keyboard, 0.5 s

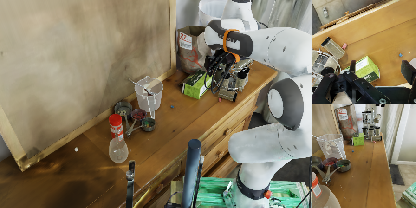R 259 835 1021, -7 99 8, -93 -3 -37, 77. Camera 1091, 0 71 71, 100 0 0

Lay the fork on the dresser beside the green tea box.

> a55 r3 w16 i3 q13 j1 x55
